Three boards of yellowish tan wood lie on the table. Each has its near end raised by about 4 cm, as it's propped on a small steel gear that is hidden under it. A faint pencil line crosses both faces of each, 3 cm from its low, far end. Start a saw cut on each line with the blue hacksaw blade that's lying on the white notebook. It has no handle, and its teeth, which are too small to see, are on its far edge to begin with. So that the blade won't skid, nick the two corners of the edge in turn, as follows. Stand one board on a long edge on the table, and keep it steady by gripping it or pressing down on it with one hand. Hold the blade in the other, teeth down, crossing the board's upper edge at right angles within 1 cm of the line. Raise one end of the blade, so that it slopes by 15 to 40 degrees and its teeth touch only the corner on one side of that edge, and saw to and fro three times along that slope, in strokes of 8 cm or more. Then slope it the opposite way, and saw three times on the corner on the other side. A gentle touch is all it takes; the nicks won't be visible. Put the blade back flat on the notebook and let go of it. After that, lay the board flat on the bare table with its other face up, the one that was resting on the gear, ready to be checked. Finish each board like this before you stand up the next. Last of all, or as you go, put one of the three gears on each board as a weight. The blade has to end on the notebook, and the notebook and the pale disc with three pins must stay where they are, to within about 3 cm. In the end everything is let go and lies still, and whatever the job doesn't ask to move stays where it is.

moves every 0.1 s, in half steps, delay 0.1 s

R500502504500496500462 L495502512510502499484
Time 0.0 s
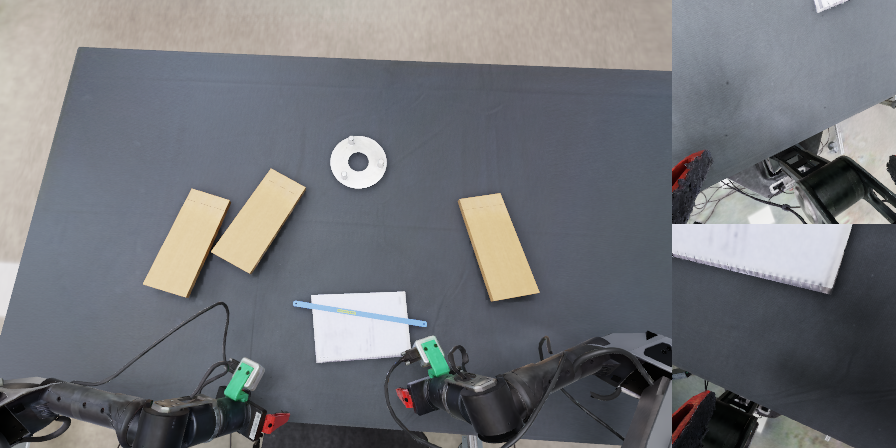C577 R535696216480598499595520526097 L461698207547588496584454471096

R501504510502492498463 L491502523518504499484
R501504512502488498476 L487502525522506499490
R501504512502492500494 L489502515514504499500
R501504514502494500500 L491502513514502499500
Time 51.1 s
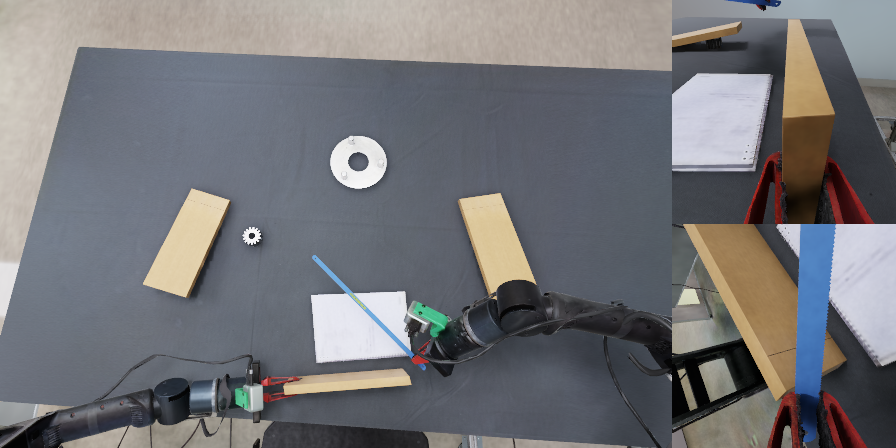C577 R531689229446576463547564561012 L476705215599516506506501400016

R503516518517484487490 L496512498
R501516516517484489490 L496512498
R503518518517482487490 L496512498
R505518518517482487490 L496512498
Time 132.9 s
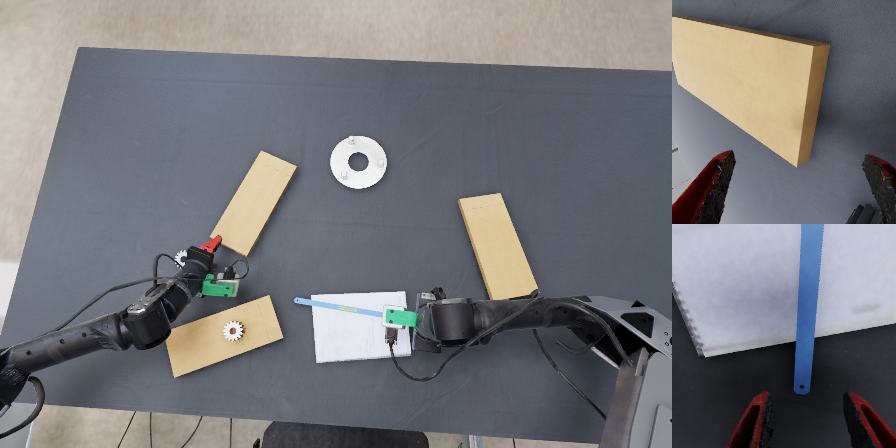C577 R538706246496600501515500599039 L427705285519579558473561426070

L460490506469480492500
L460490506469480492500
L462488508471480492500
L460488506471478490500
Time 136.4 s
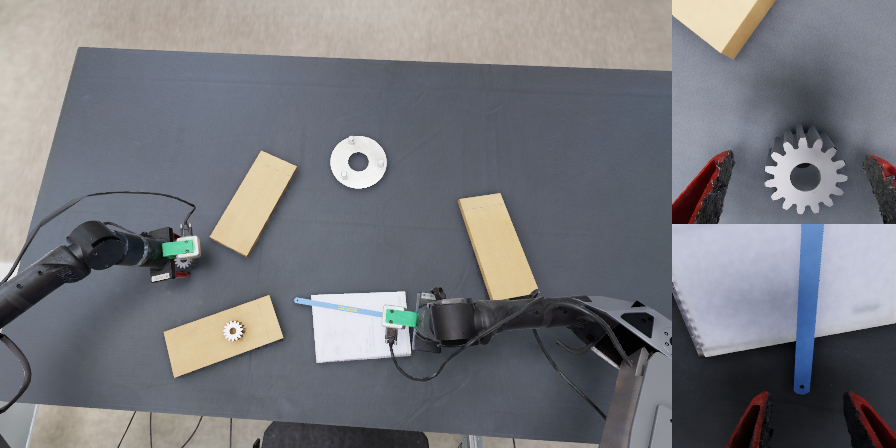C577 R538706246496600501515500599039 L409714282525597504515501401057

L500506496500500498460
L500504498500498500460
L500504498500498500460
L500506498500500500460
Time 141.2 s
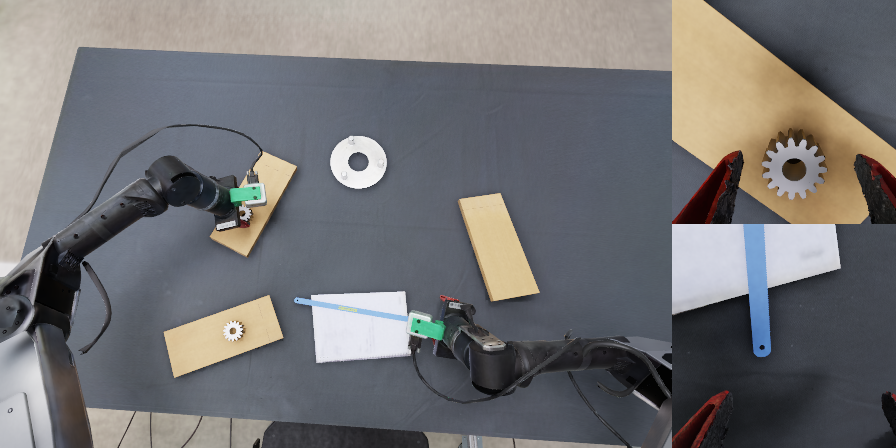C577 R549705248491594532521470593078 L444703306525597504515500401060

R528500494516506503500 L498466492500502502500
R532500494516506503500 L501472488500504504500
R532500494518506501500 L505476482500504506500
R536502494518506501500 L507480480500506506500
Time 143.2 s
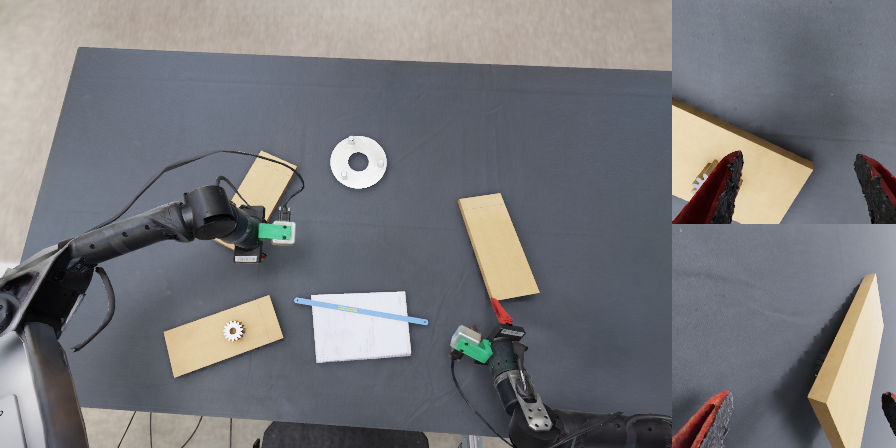C577 R571701250499564576527427562078 L457695287514599501496501400060

R520502495510500493500 L516510469500506504500
R520502497510500495500 L514510469498506504500
R520504495510500495500 L514510471498506506500
R516504495508500496500 L511508479500504504500
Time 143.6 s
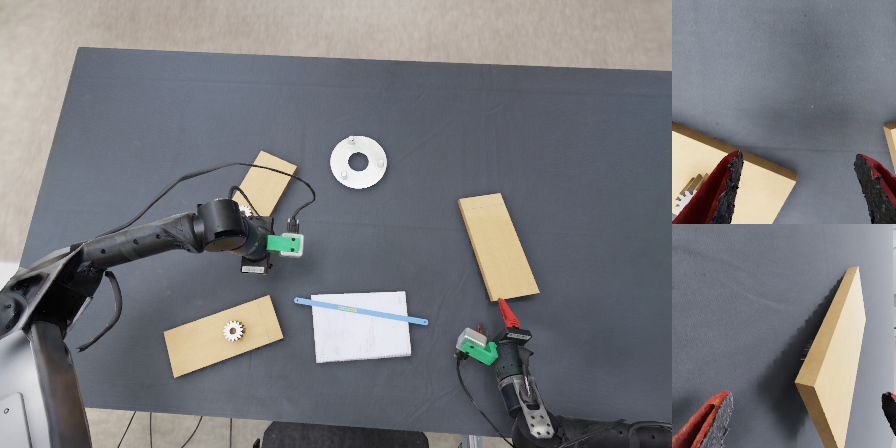C577 R575700251501558581525421556078 L460696282512599501493501400060

R514504495506500494500 L513510477500506504500
R514502497508498494500 L513512475500504504500
R518502497510498493500 L514512471498504504500
R520502495509498491500 L516514471498506504500
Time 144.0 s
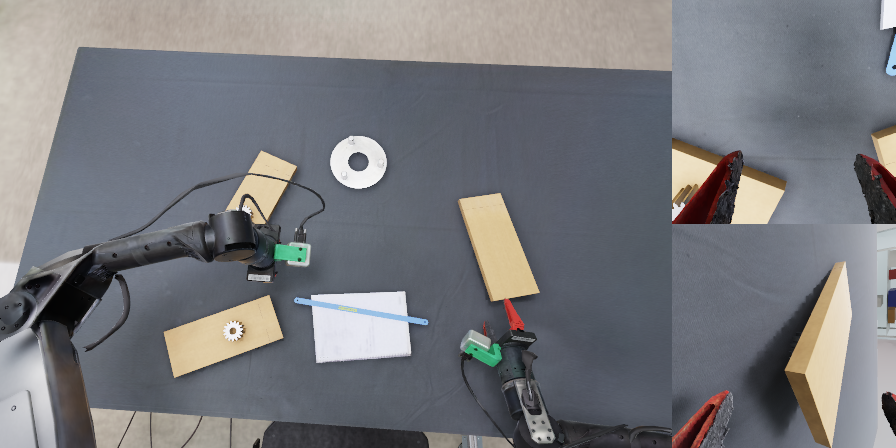C577 R577700251502552585521417551078 L463697278510599501491502400060

R520502495510498493500 L514514471500506504500
R518502497510498493500 L516512471500506504500
R514504495506498494500 L511510477
R512504495506498494500 L511510479
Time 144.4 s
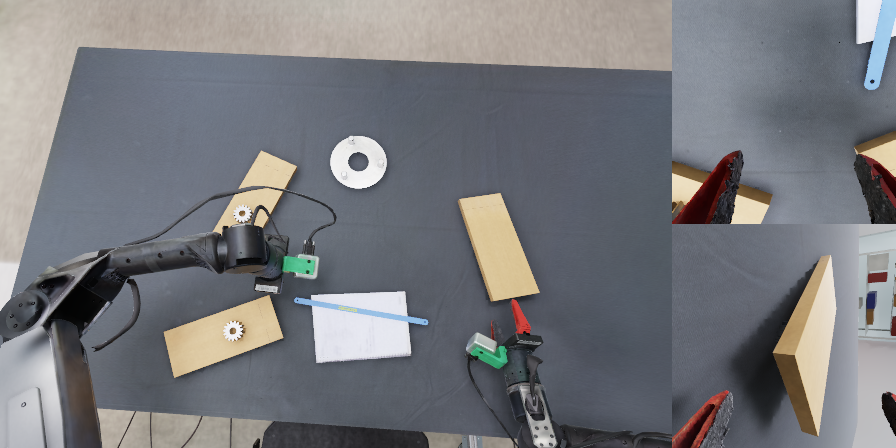C577 R581699251504546589517412545078 L466699274509600501487502401060

R512502497508498494500 L511512477498502502500
R516502497507498492500 L514514473
R516502495507496492500 L514516471498504504500
R514502495507496492500 L514514471500504504500
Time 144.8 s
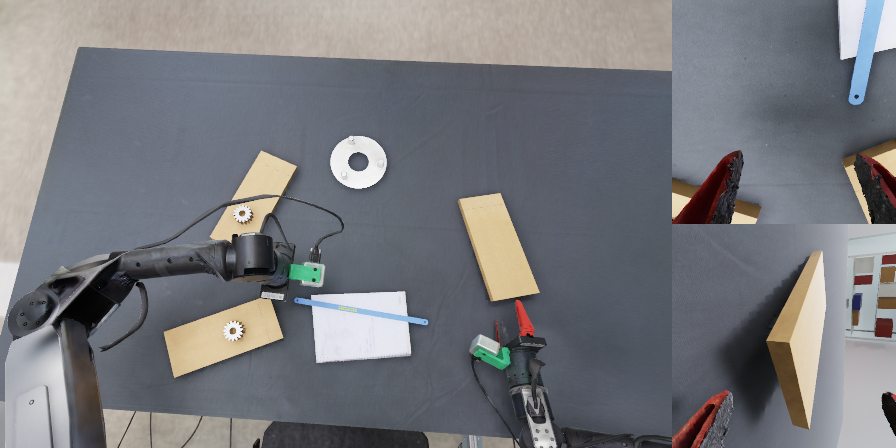C577 R583699251504540591512409540078 L469700270508600500486501401060

R514504495508498494500 L514514473
R512504497506498494500 L513512477498504502500
R510504495504496494500 L509512479
R508502496504496496500 L509510481
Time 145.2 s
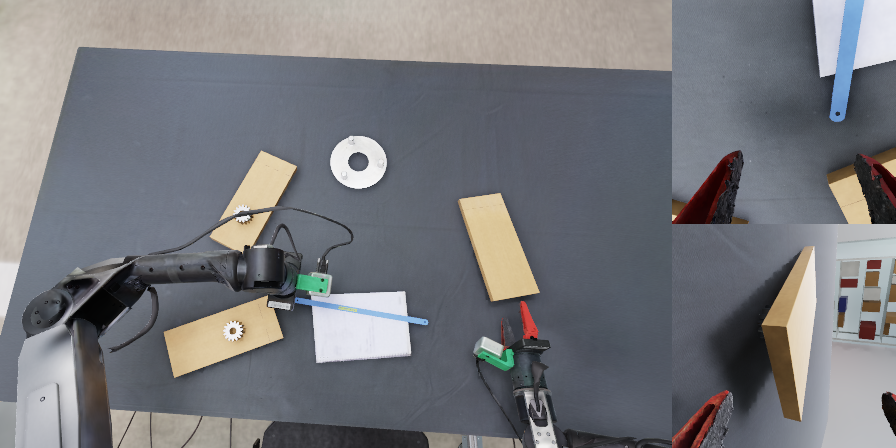C577 R585698251504535594507406535078 L472703266507600500484501401060

R508502496504498496500 L507510482
R508504496504498496500 L505508484
R506504496504498496500 L505508486
R506504496504498496500 L505506488500502504500
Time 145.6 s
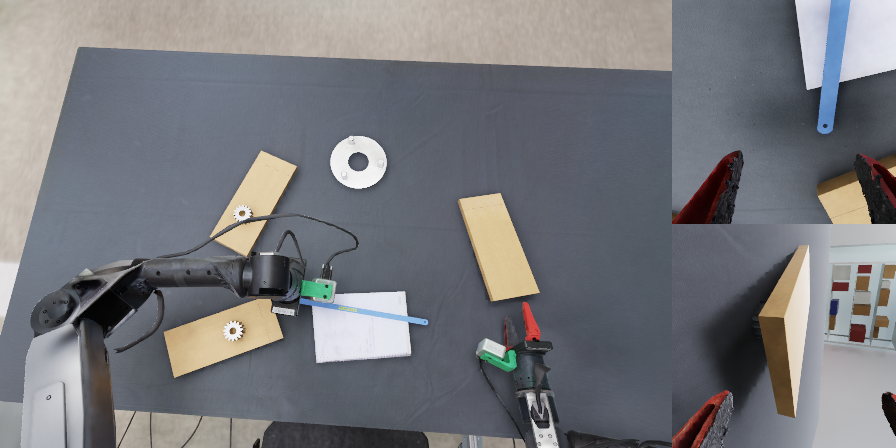C577 R586698251504532595504405532078 L473704263507600500484501401060

R504502496 L503506488
R504502496502498496500 L505506488
R504502496 L503506490
R504504496502498496500 L502506492
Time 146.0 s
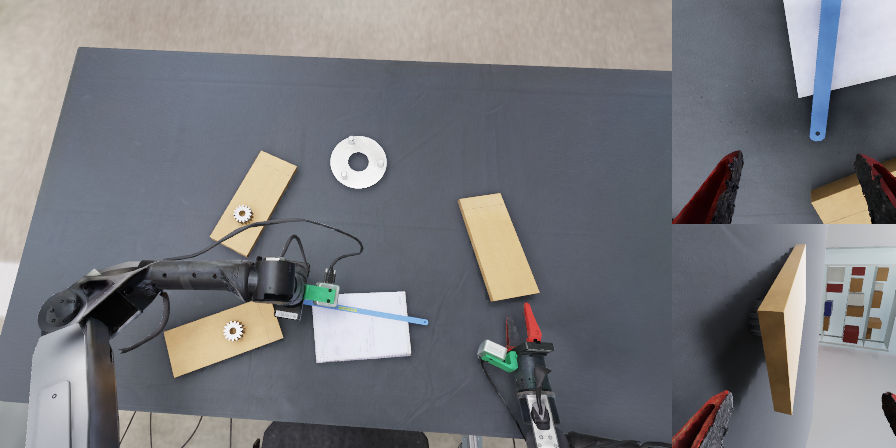C577 R587698251503530595502405530078 L475704262506600500484501401060

R504504498 L502506492
R504504498502498498500 L501506490
R504502496 L501506490
R504502496502498498500 L501506490
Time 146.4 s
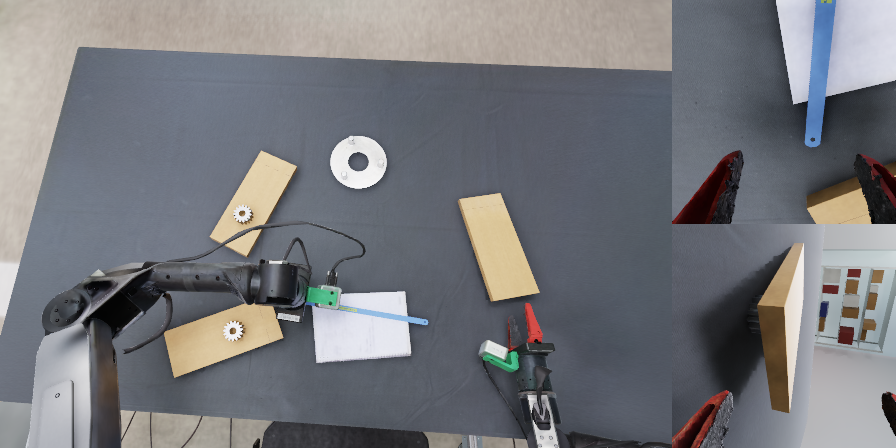C577 R588698251503528596500404528078 L475705261506600500484501401060

R504502496 L502506492
R504504496502498496500 L502504492
R504504496 L502504492
R504504496 L501504490500502502500
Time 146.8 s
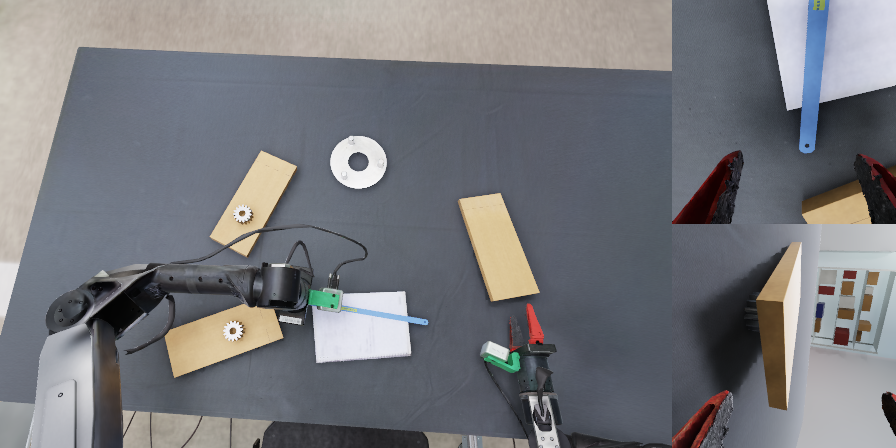C577 R588698251503526596498404526078 L476705259506600500484501401060

R502502498502498498500 L502506492
L500504494
R500504496 L498502498
R498504496 L496502498
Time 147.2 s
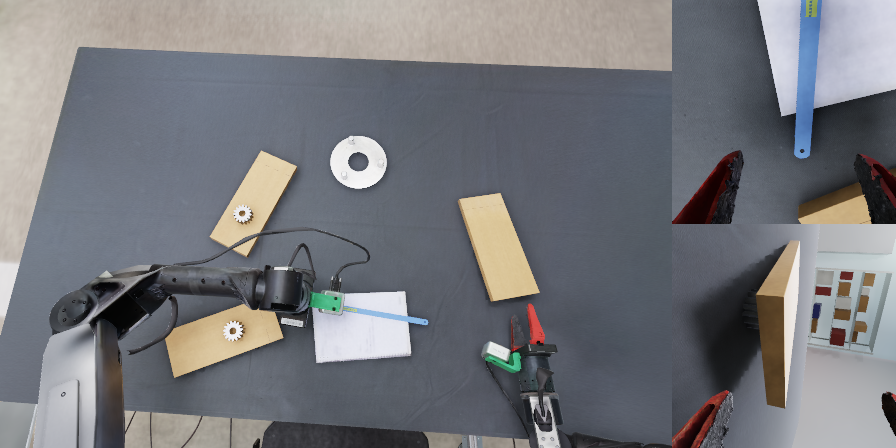C577 R589698251502525597497403525078 L477706258506600500483501402060

R498504496 L496502498
L496502498
hold
hold
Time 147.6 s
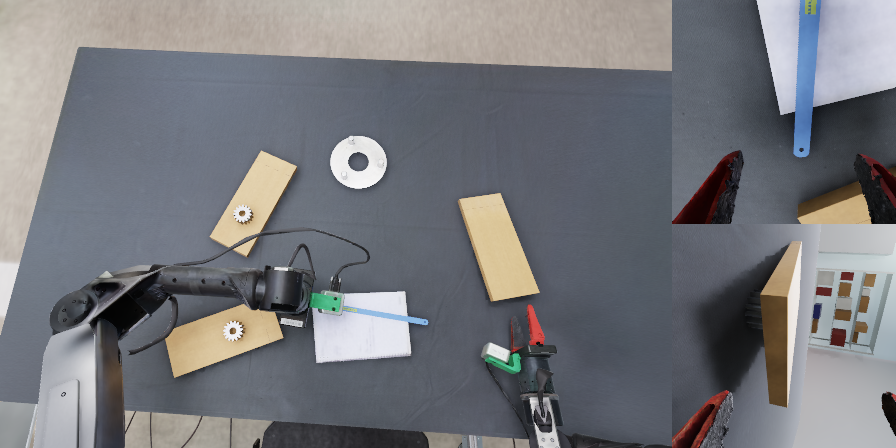C577 R589698250502525597496403525078 L477706258505600500483501402060

hold
R501504512 L500508500500500500486
R499508524 L500518500500500500486
R498506532 L500524496498500500491
R496506534 L500524496
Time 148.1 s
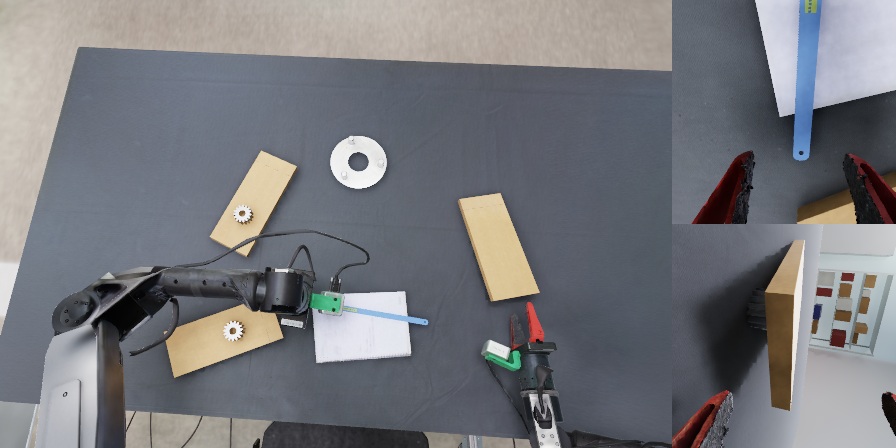C577 R589699252502526597496403526078 L477708258505600500483501401047

R496502526 L502518498
R496502526 L502518498
R496504530 L504520498
R496504534 L504524496
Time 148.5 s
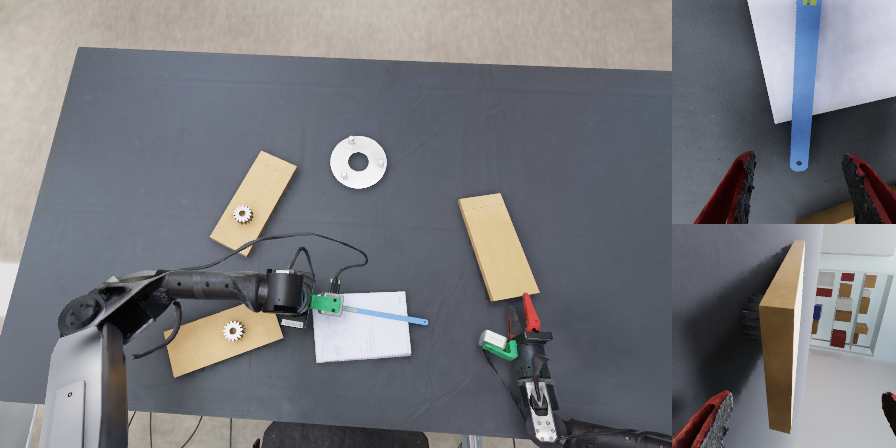C577 R589701257502526597496403526078 L476711258504600500483500401046

R496500526 L504518496
R496498526 L504518496
R496500528 L504520498
R496500528 L504520498
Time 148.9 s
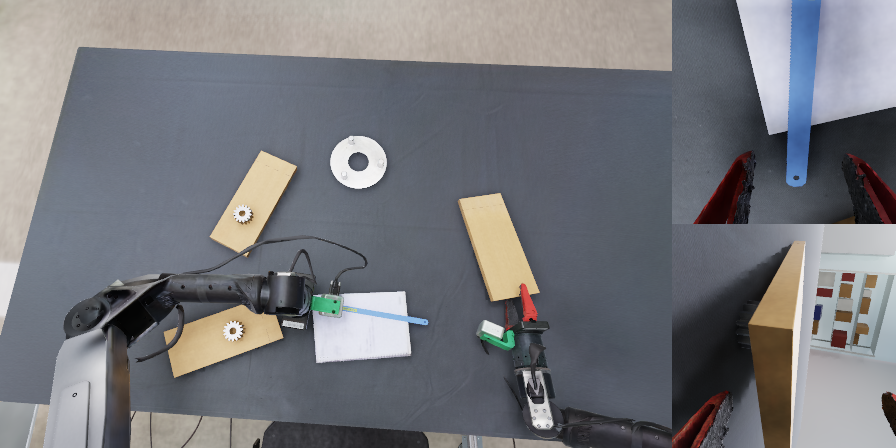C577 R589702262502525597496403526078 L476715257504600500483500401046

R495498522 L504516498
R497498514500500500460 L504510500500502498460
R496498508500500500460 L502504500500502498460
R498498504500500500460 L502502500500500500469
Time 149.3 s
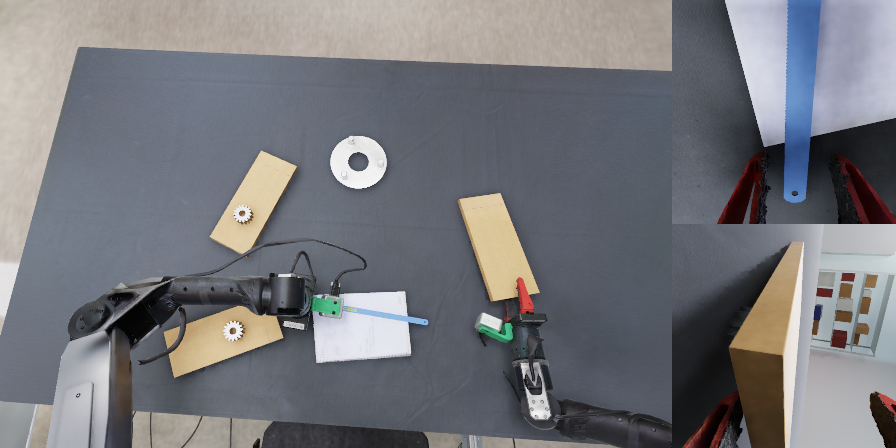C577 R588702264502526597497403526057 L476717257504600500482500402022

R498496504500500498460 L502500500500500500489
R498494504502500498465 L502500500500500498490
R498494504502500500481 L502500498500500498490
R498498502500500500484 L500502500500500500490
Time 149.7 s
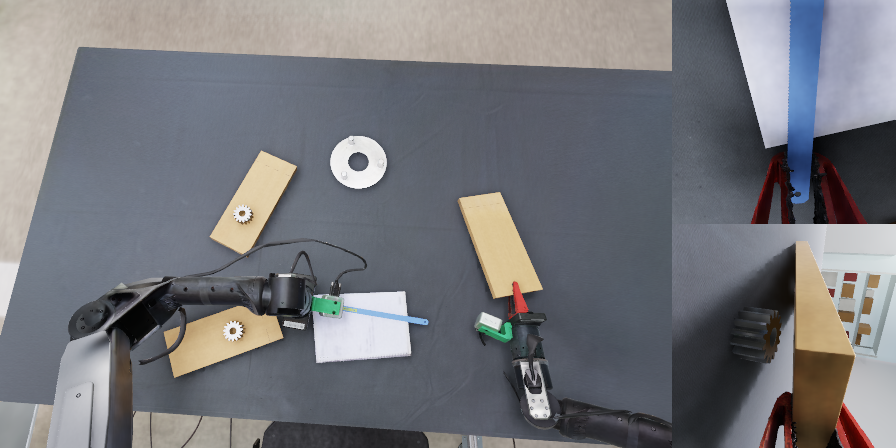C577 R588702265502526596496404526017 L476717257504600500482501402012

R498498502500500500484
R500498502500500500484
R498464504498498502490 L504480500496498496490
R498428506496496502490 L508460500494496494490
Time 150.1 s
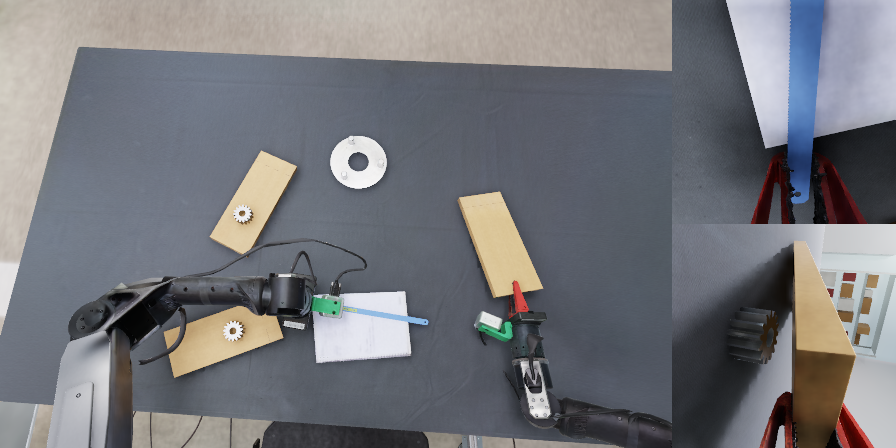C577 R588701265502527596497404527016 L477717256505600498482499402012

R496414504494488506490 L510448507491494491490
R500414506494486508490 L513444515491492489490
R500432506491484511490 L515448517485486485490
R496444506489480515490 L521452517481484483490
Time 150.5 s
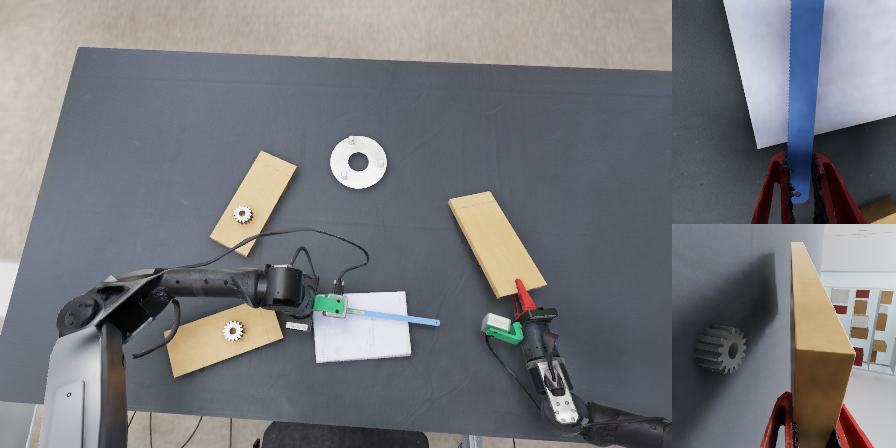C577 R585690265491535593500406535016 L481710254513599490486491401012

R494460506489482515490 L517460521483484483490
R498468504491486513490 L515468521487486485490
R498474504491488513490 L515472517487486485490
R500480504494492508490 L507480514492490493490
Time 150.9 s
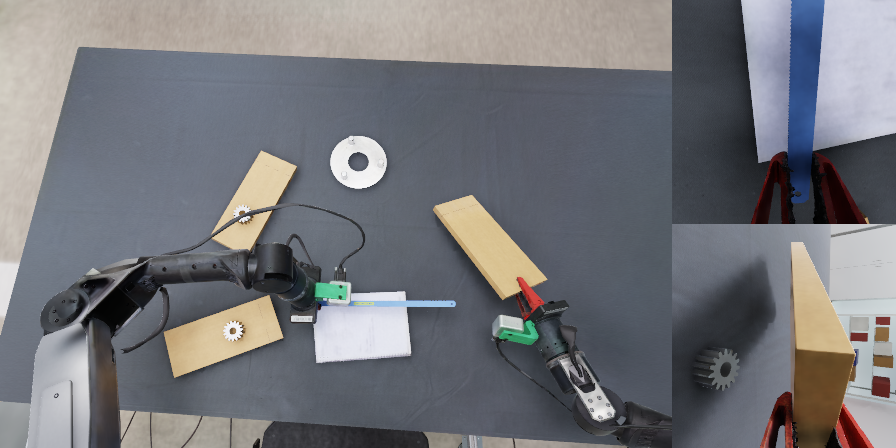C577 R582685265475542587505411544016 L486703255526594479494479402012

R502482506495494510490 L507480514492490493490
R498486504491492515490 L515476511487488487490
R494486502489488515490 L519472513485488485490
R496486504489490515490 L515472515485486485490
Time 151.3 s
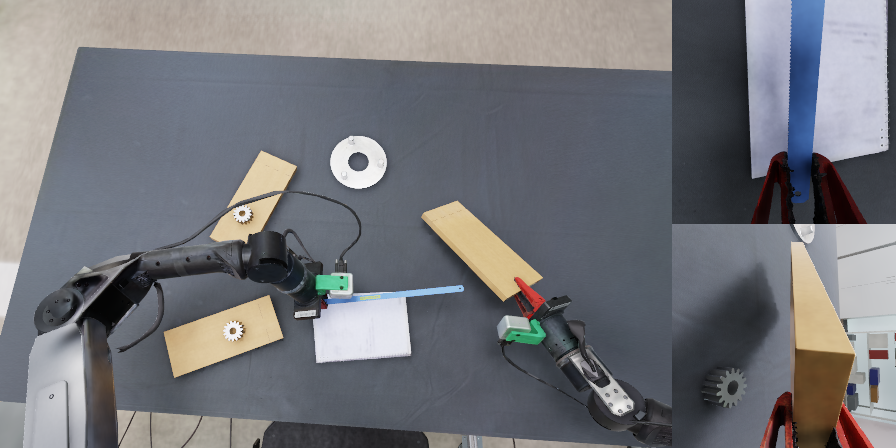C577 R580683265465546582510415552016 L489700256536589472499471404012

R498488504487490517490 L517472515485486485490
R496488504487490517490 L515474515485486485490
R496490504487492519490 L517476515485486485490
R496492506487492519490 L519476513483486483490
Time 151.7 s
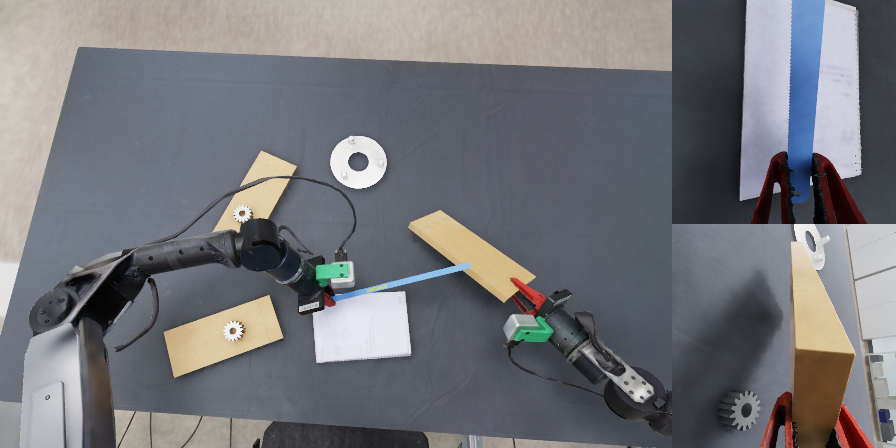C577 R578682265451549573516423562016 L494695257550579465503458409012

R496496504487492517490 L517478513485488485490
R494498504487492519490 L517480511483486485490
R492500504485492521490 L521480511481486483490
R492500502487492517490 L517484509483486485490
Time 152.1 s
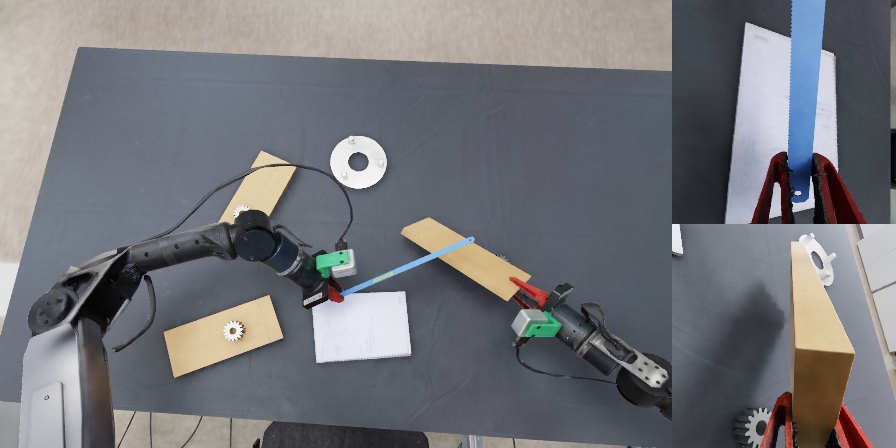C577 R577683264442549565521432570016 L498691258560570461505448415012

R488502505485492519490 L518486507483486485490
R486504503481490523490 L520482505481486483490
R488504503485492519490 L516486507483488485490
R488504505485494519490 L516488507483488485490
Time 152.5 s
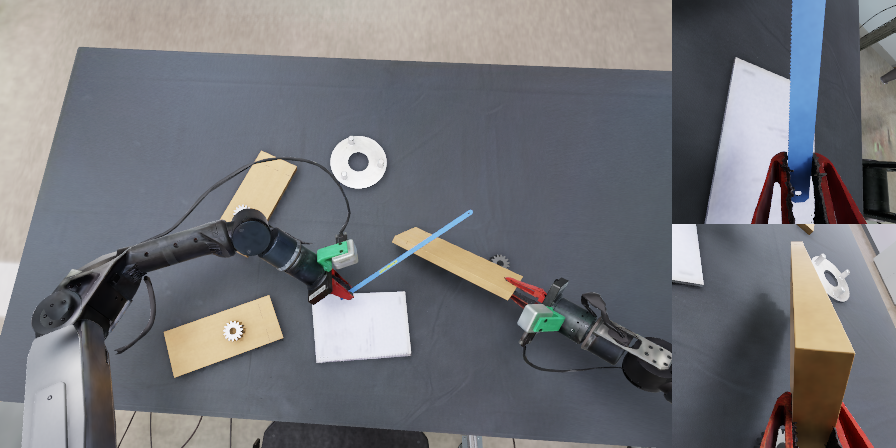C577 R575684264431547555525444579016 L503687259572556459505436423012

R488508503481494523490 L523486509481486483490
R486506503483492521490 L518490507483488485490
R486508501483492521490 L520490505483488485490
R486510501481492523490 L526486504479486481490
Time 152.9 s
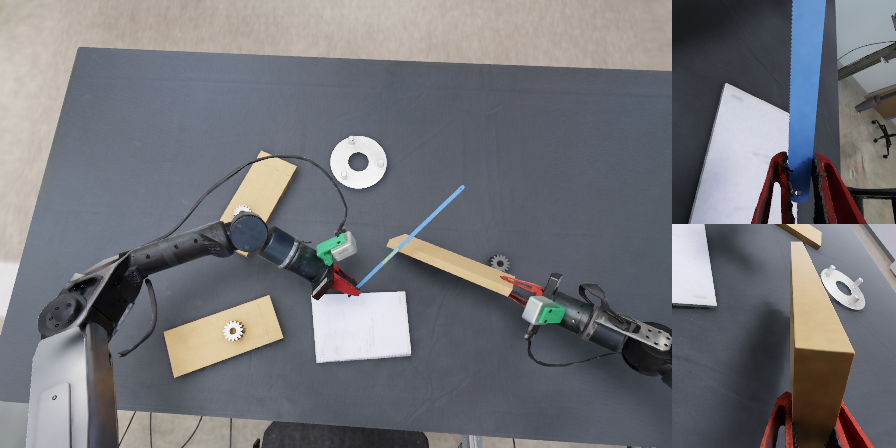C577 R574686265424544548528455585016 L506685261580544460505428430012

R486510501483494521490 L522490503483488485490
R486514499481494521490 L522492501481488485490
R486514497478494525490 L526488502479488481490
R486512497483494521490 L522492503483490485490
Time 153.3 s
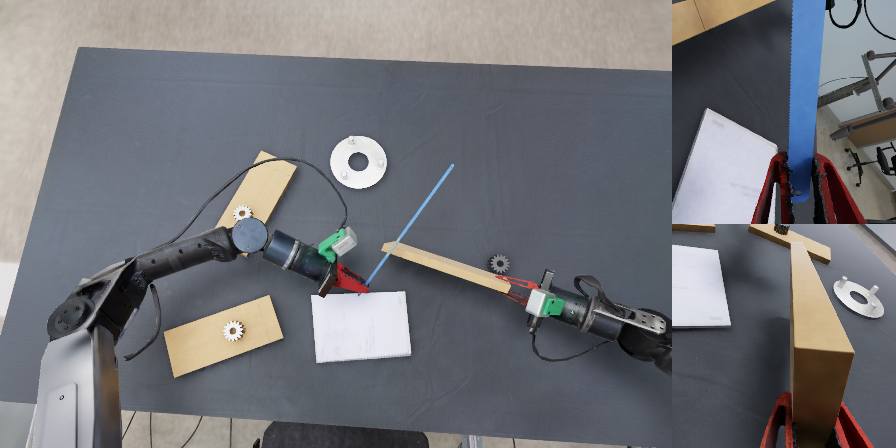C577 R572688265415536538529472591016 L511682262589526463500418442012

R484514497483496521490 L524494503483488485490
R486516497480494527490 L528490504479486481490
R486512497483494521490 L522494503483490485490
R486518499485496517490 L518504499485492489490
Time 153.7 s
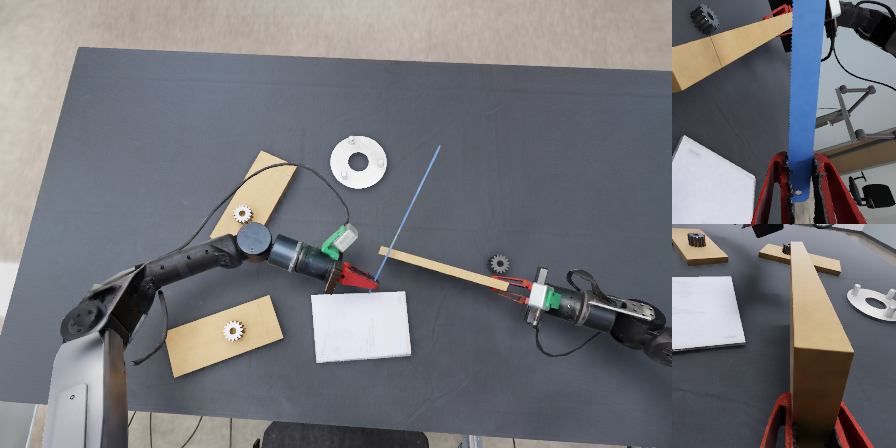C577 R570692265410529532529485594016 L515680263594512469496412452012

R488520497485496519490 L520504503485492487490
R490522497487498519490 L518506503487492489490
R488522497491498515490 L514512499490494493490
R490518497493498510490 L510512499494496494490
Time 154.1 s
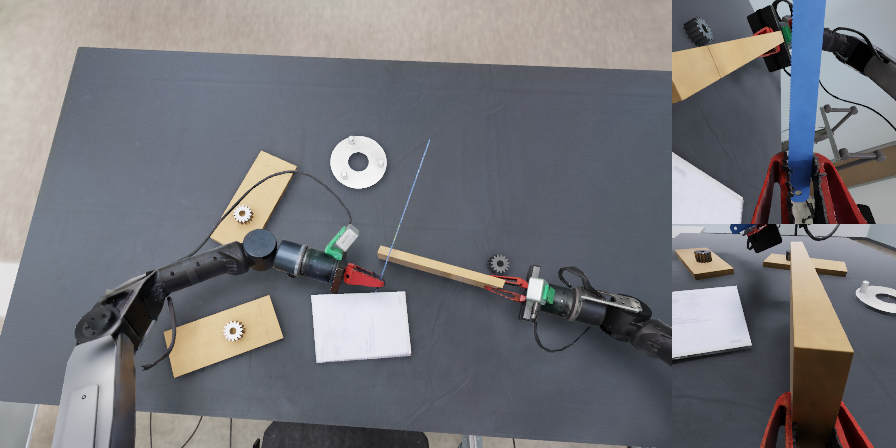C577 R570695265408524530529494595016 L517681263596504473492410458012

R492518498494498508490 L508514502494496494490
R492514498494498508490 L508512502496498496490
R492512496496498508490 L508512500496498496490
R492506496496498508490 L508506498
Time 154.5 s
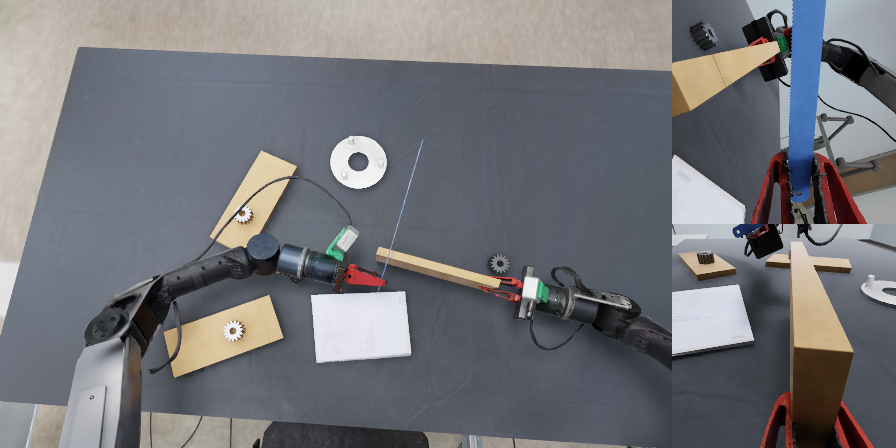C577 R569700265406521528528498596016 L519685265597501477491408461012

R496506496496500506490 L506506496
R496506496 L504506496
R496506496 L502506498
R496506496 L502506498
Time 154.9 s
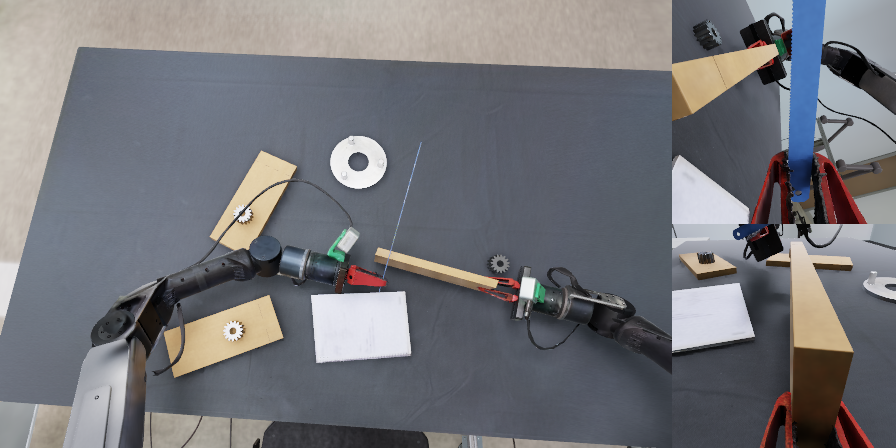C577 R569702265406521528529499596016 L519687264597500477491408461012

R496504496 L502504498498502496490
R496502496 L504502498
R496502498 L504504498
R496502498 L504502496
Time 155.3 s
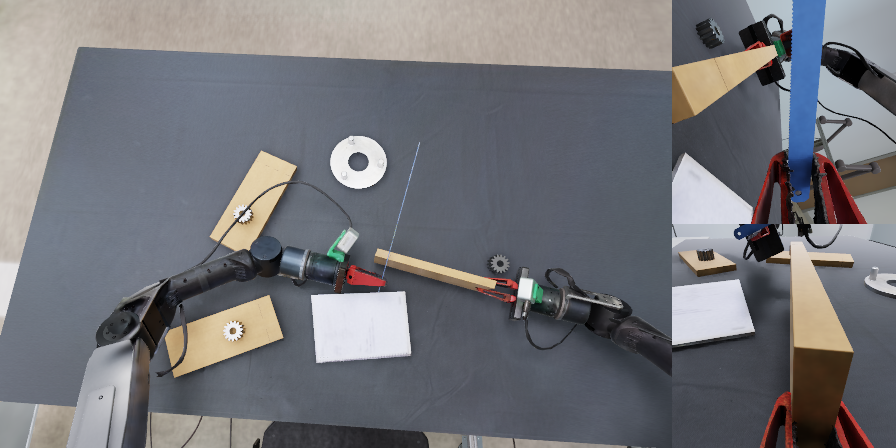C577 R569704265406521528529499596016 L519689264597499477490408462012

R494504496 L502502498
R496504496 L502502498
R496506496 L502502498
R496506496 L504502498
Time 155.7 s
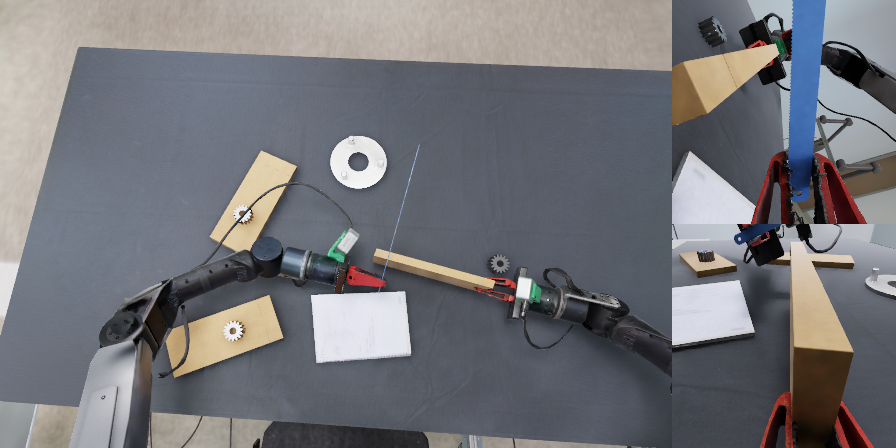C577 R568705265406520528528499596016 L519690264597499477490408462012

R498508496 L504502498
R498510496 L504502498
R498510496 L502502496500500498490
R498510494
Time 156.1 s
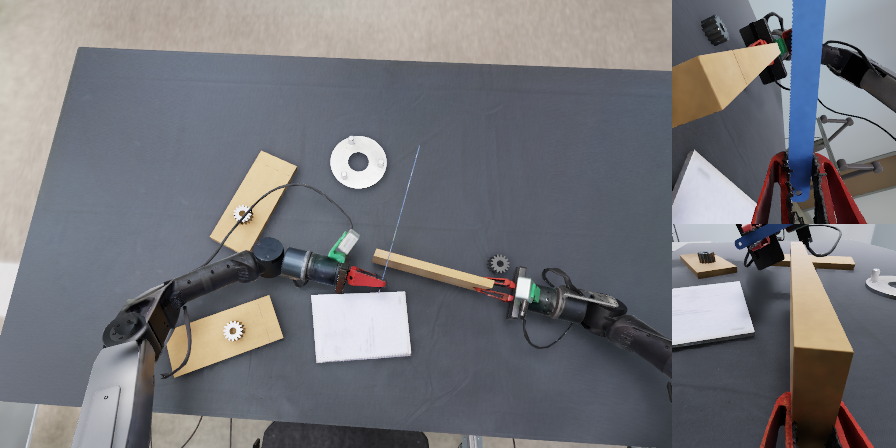C577 R568705265406518528528499596016 L519691264597499477490408462012

R498508494
R498508494
R498506496 L500496502
R498506496
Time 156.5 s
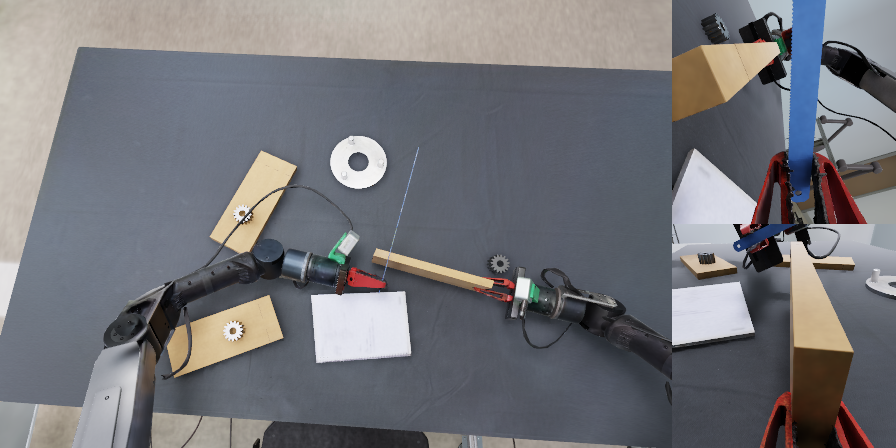C577 R568705265406518528528499596016 L519692264597499477490408463012

R500504496
R500504496
R500504496
R500504496
R500504496
R500502496
R500504496
R500502498
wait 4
R500506498
R500508498
R500510498
R500512498
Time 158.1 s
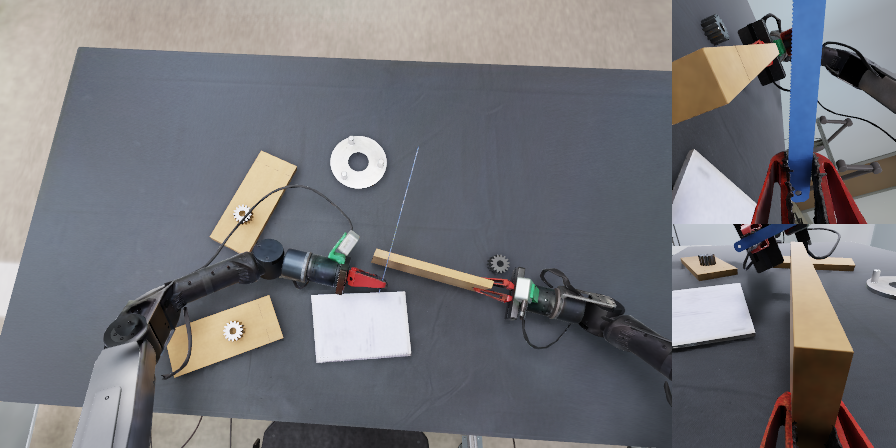C577 R568706265405517528528500596016 L519692264597498477490408463012

R498516498
R498518498
R498522500
R500500500500500500490
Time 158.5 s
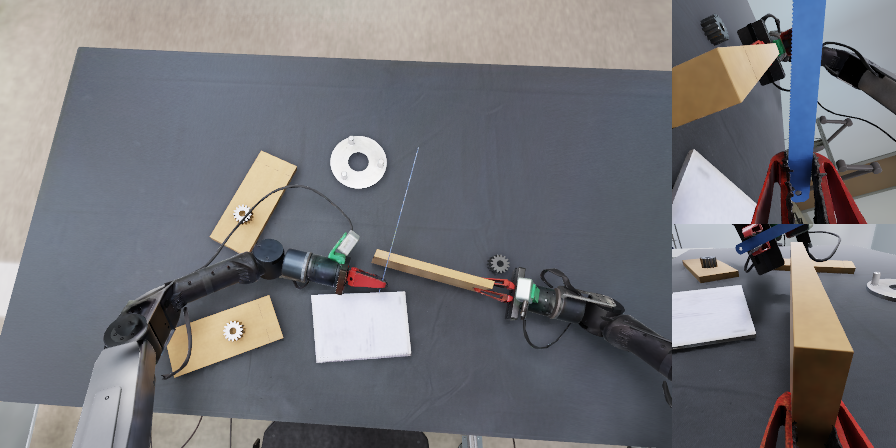C577 R568706265405515527528500596016 L519692264597498477490408463012

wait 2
R502504502
R502504502 L505498514496504502508
R502504502 L512496525492508504500
R502504502 L514504527496504504500
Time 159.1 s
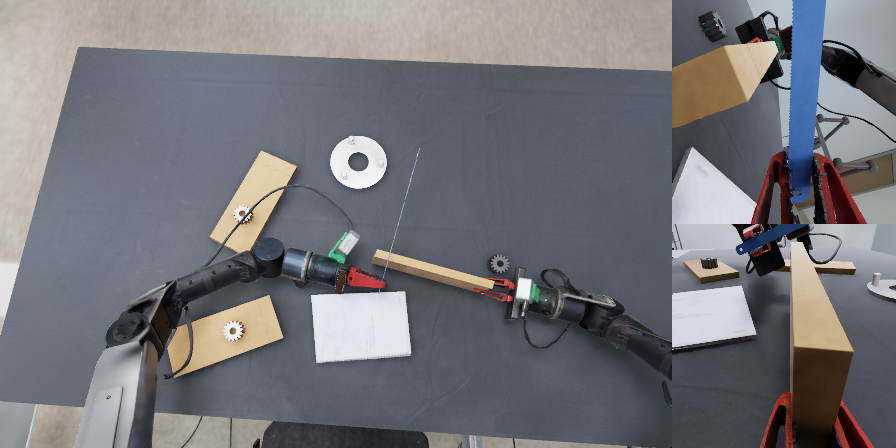C577 R568706265405515527528500596016 L519692265597498475489407465012

L515510517
L510512505
L504510502
L494512496
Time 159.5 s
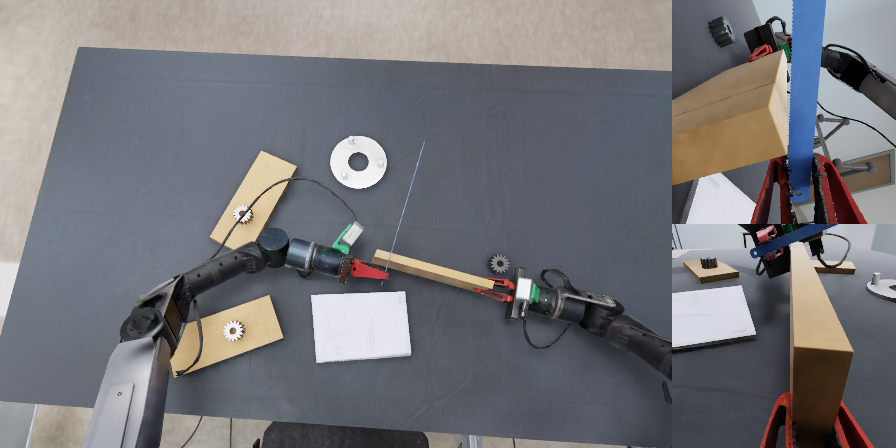C577 R568706265405516528528500596016 L521693268597499474490406466012

L484518493498498504500
L478526467495496510500
L473534446495494516500
L466538436493494516500
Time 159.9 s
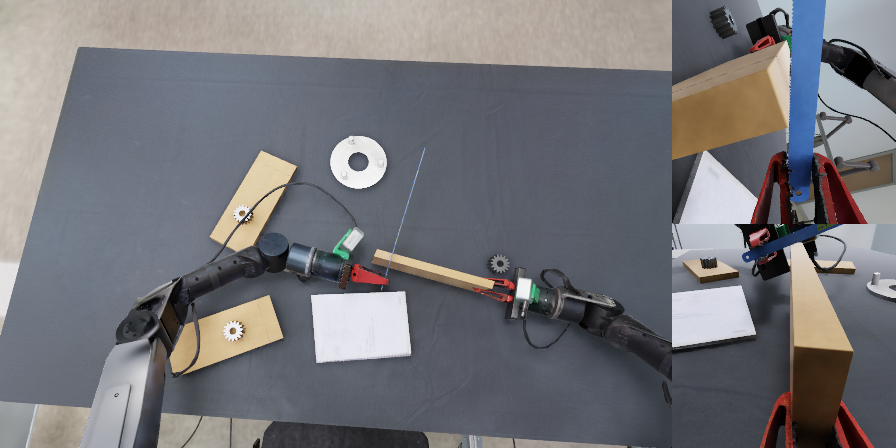C577 R568706265405516528528500596016 L521695262597503474494406467012

L464536436495492514500
L466534434495492516500
L468532432495494514500
L475524447497496510508
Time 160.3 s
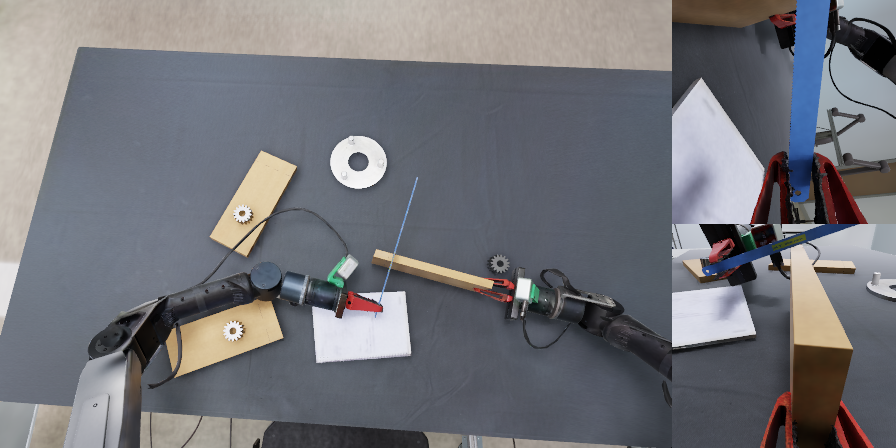C577 R568706265405516528528500596016 L517699251597510477503405470012

L482518461498496506500
L496504492500498502500
L507492516500502498500
L517482545502504492500
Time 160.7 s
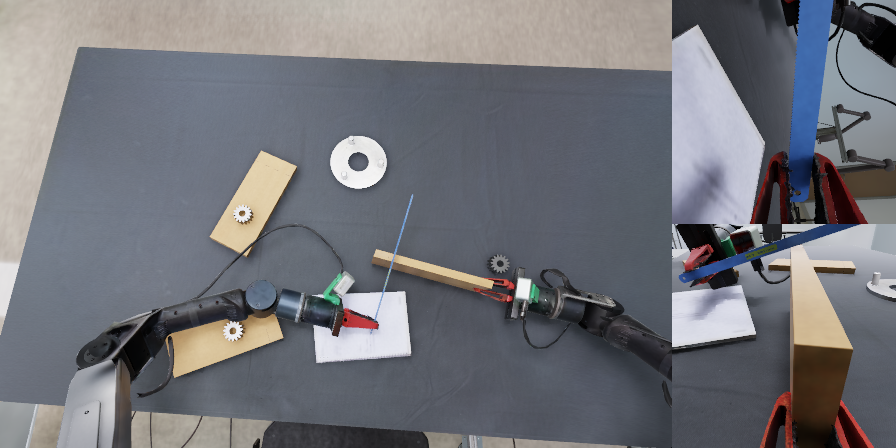C577 R568706265405516528528500596016 L515701244596512477505404471013

L524476569503502488500
L528474572503504488500
L530470570503506488500
L530468570505506488500
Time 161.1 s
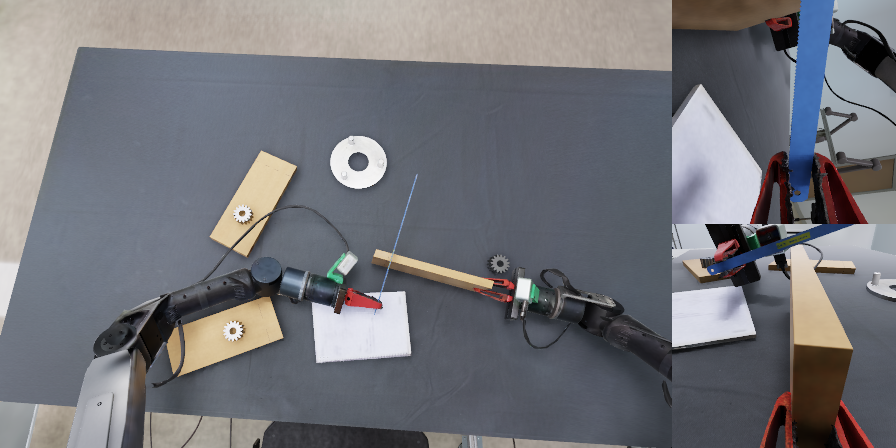C577 R568706265405516528528500596016 L518698255597505474498404471013

L530468568505504488500
L522476557504502494500
L513484545
L495500516500500502500
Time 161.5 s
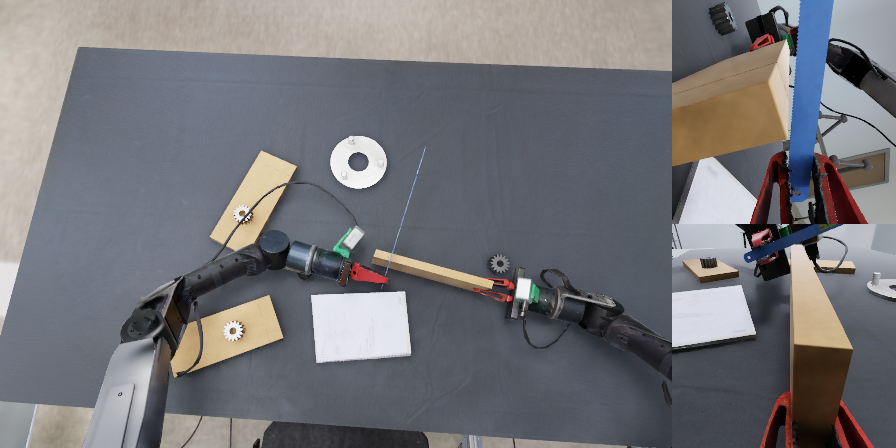C577 R568706265405516528528500596016 L521694268596500472491405469013

L484516495498496504500
L478526463497496510500
L471536444495494516500
L466536434493494514500
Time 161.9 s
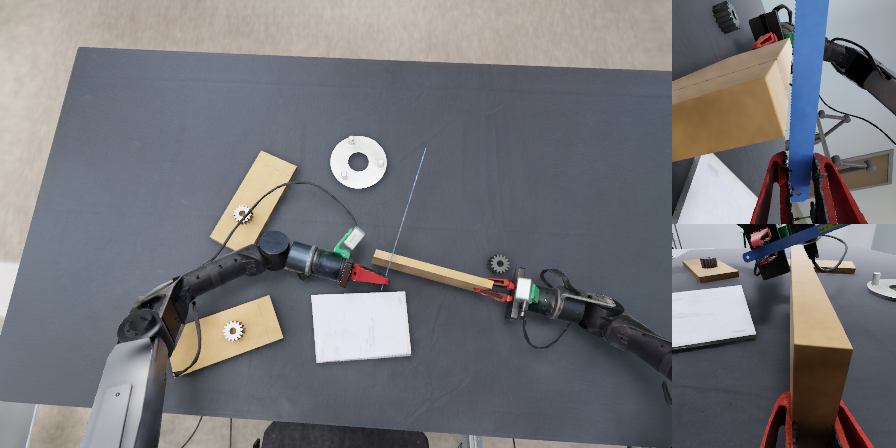C577 R568706265405516528528500596016 L521695262596504473496405470012

L464536434495492514500
L464536434495492516500
L466534434495492516500
L473526450497494510500
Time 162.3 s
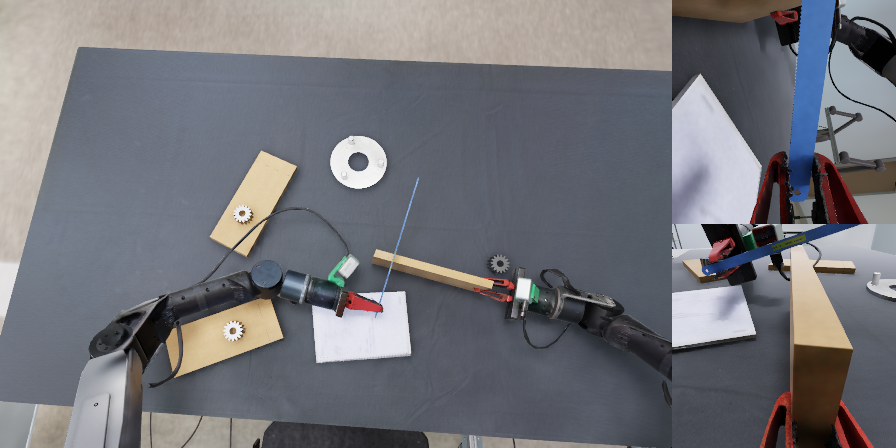C577 R568706265405516528528500596016 L517700249596512476505404473013

L482518461498496504500
L497504490498498500500
L507492514500500498500
L517482545502502494500
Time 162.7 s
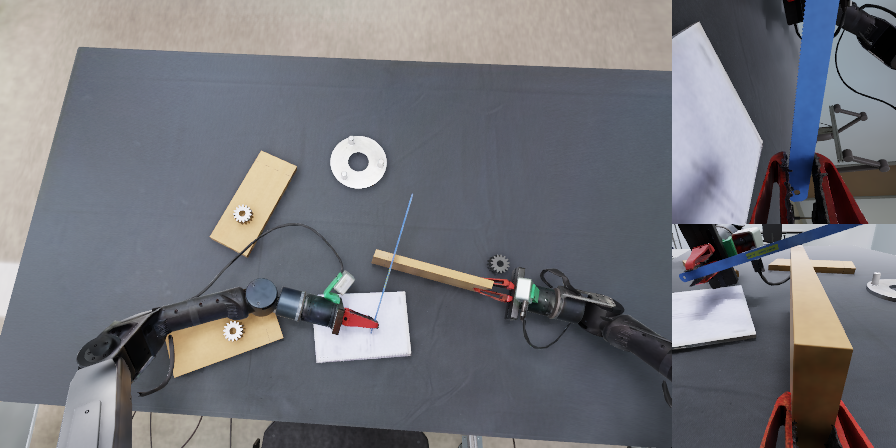C577 R568706265405516528528500596016 L515701244596513476506404474013

L522478569503504490500
L527474575503504488500
L530470572503504488500
L530470572503504488500
